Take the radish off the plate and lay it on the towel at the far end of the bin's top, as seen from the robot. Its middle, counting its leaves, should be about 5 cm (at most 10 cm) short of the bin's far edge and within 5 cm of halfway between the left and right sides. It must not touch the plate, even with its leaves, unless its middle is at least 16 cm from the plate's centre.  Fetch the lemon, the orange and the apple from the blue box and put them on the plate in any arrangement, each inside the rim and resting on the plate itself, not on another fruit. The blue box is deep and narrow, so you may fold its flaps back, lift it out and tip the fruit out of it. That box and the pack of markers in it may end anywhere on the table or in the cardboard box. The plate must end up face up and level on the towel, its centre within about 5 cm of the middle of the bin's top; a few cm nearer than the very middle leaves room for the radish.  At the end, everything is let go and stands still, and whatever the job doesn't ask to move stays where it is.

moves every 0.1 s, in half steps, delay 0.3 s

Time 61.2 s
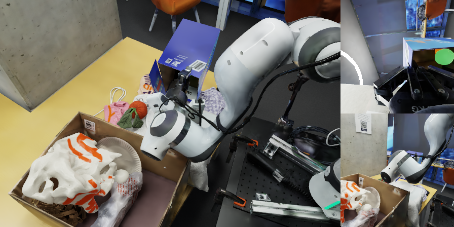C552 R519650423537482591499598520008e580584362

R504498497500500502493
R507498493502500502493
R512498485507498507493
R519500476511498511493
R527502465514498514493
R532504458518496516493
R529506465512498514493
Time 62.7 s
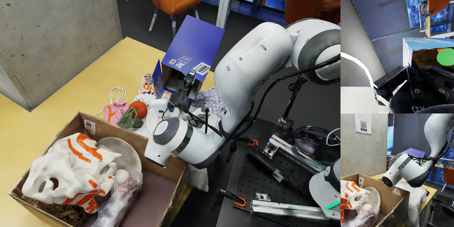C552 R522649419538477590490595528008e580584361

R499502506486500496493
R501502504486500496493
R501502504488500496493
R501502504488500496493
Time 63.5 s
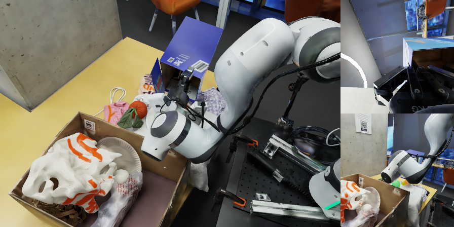C552 R521649422538482591494597522008e581583361

R504502499
hold
hold
hold
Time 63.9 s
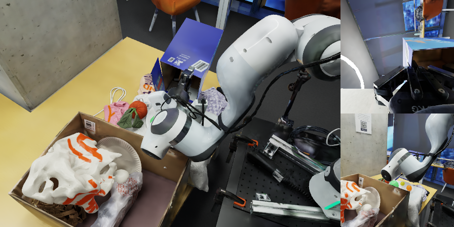C552 R521649422538484591494598520008e582582361

hold
hold
hold
hold
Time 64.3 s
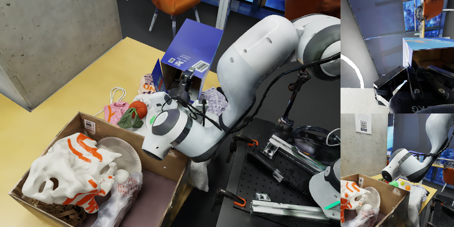C552 R522649422538484591495598520008e582582361

hold
hold
R503488508494500503493
R508476517487498504493
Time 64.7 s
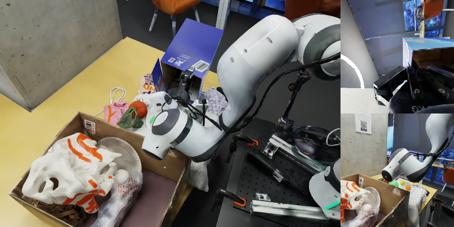C552 R522649422538484591494598520008e583581361

R525440538469494508493
R541406556452490510493
R555374570436484512493
R569352576430478513493
R572352570430470511493
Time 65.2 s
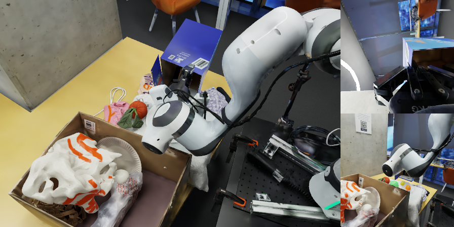C552 R522646426537498593489599507008e591573360

R568362563432462509493
R554382549437456506493
R541400544437452504493
R519418537439448500493
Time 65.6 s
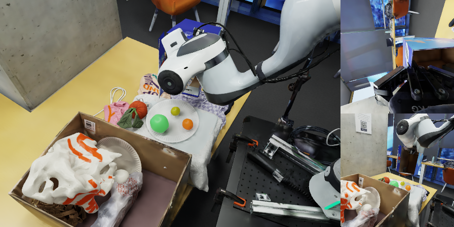C552 R529627440525539589483592465008e615555347

R502430533439444500493
R477444521442440498493
R458450513442436496493
R428456483446430493493
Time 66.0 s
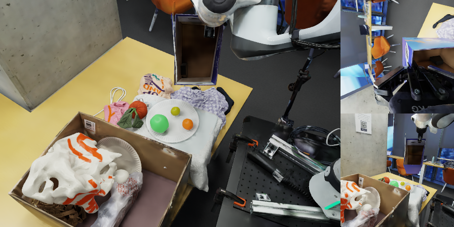C552 R536614445505567574494574433007e629550332

R407462458449428489493
R385474424452426484493
R369482404452424482493
R359492387456422478493
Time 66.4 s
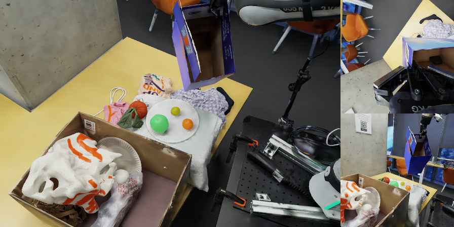C552 R532607443488584552520554418007e631550332

R356496378460420479493
R355506372467418478493
R358510369471416478493
R366514366474414481493
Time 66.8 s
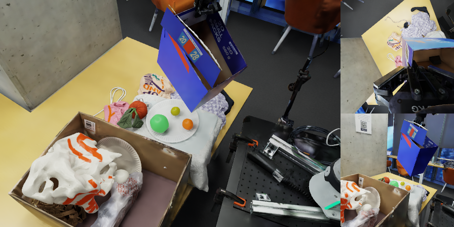C552 R517604425483594529556534424007e627551337

R375516363478414481493
R387516358482414484493
R396514353486414484493
R406514351490414485493
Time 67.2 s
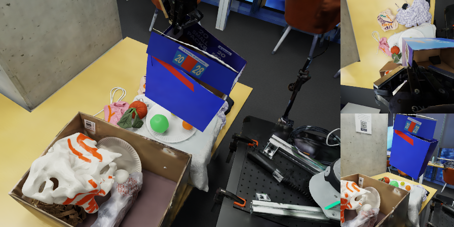C552 R500605402485598514586520452007e619553344

R415514350496414485493
R423514351498416486493e422536508
R431516352500418486493e421536502
R438516357502422486493
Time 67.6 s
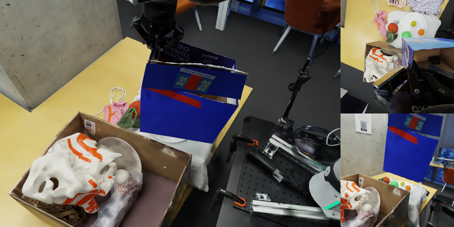C552 R488607377489599505599512493007e611556346

R443520362504426486493
R444522370504430486493
R446524372504434486493
R445528378504436486493
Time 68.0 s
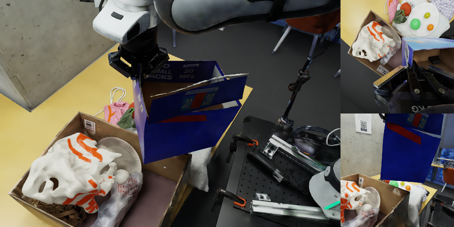C552 R481609353492600505594506533007e604559344

R445530382504438488493
R444532388504440488493
R446534390504440488493
R443538392504440488493
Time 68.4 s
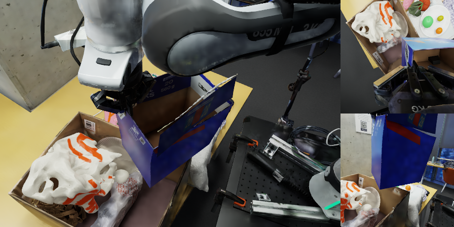C552 R475611332494599508578499562007e596563340

R441544394504440488493
R447576425500456486493
R455606458498474484493
R463632489496488481493
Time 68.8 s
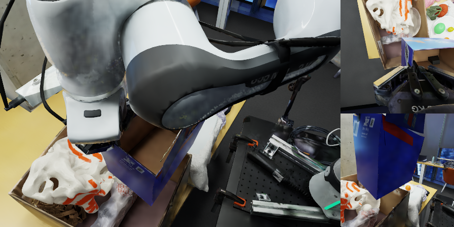C552 R470614314494599512555493583007e588569336

R465642506496494481493
R469652506496498483493
R469660502496498487493
R477662503495498489493
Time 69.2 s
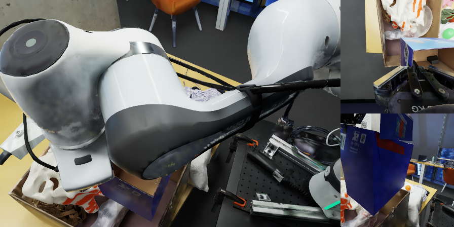C552 R467629308500599512546489588007e580576334

R483662504497498492493
R491630505499500494493
R495600507
R497562506
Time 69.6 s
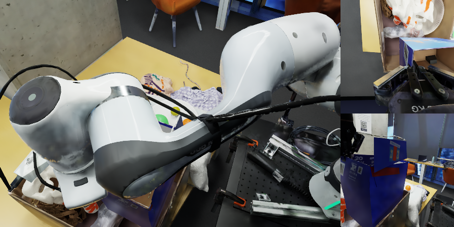C552 R463650308506599509544490589008e575582336

R497536506
R497522506
R497520506
R497520506
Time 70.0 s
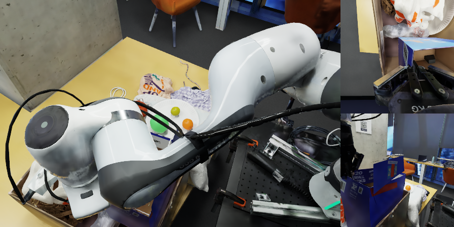C552 R463660308507599508543490590008e573585337

R497520506
R498518504
R498516502
R496512499
R496506498
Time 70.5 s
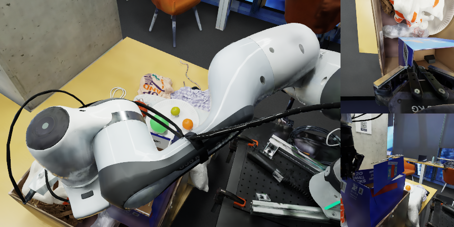C552 R463661309507599509544489589008e573585337

R499502496
R499498496
R498496498
R498496500
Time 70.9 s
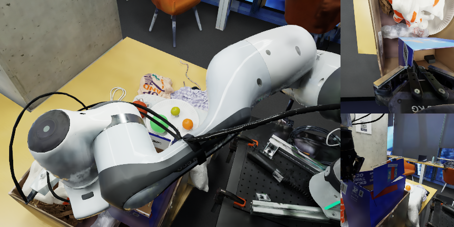C552 R463663309508599509544489589008e573586337

R498496502
R498496502
R498496502
hold
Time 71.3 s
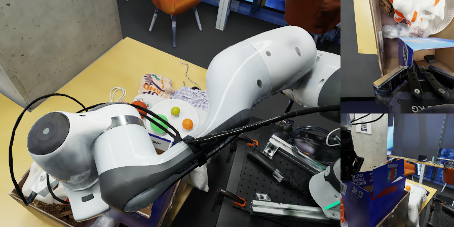C552 R463663309507599509544489589008e572586337

hold
hold
hold
hold
R502506500499500496493
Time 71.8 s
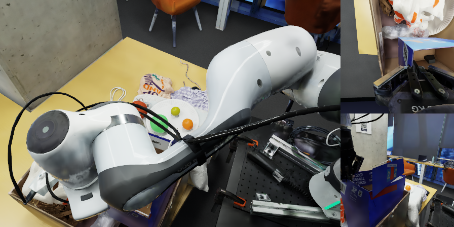C552 R463663309507599509545489589008e572586337

R502514500
R502534500497500494493
R502550498497500492493
R500568498495500491493
R496578499495498493493
R488586500495500495493
R482590502
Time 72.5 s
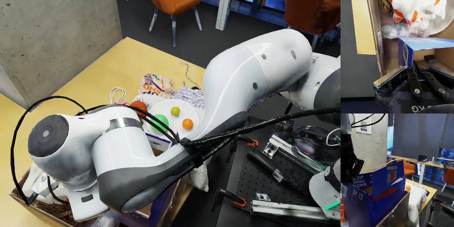C552 R463668309510599509545488589008e571588337

R479590503496502499493
R480588501498504500493
R486578498
R491568495499502504493
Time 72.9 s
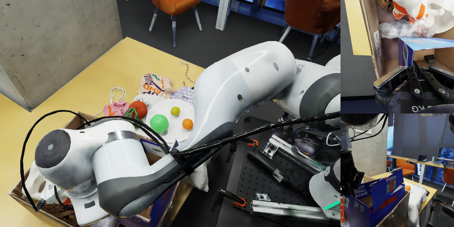C552 R462681310513599508545488588008e568594338

R495546493501502506493
R499530494501502506493
R505514495
R506506497
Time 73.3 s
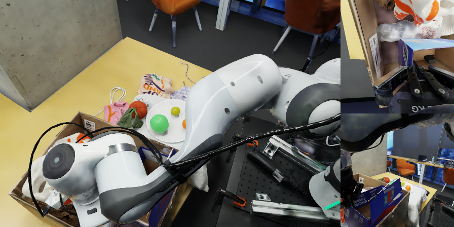C552 R461692310512599507546488588008e565599338

R506502499
R506502499
R506502499
R506502499
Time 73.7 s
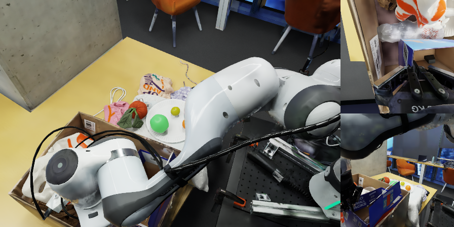C552 R460694310511599508546488588008e565599338

R506502501
R506500503
R506500503
R504500502
R504500502
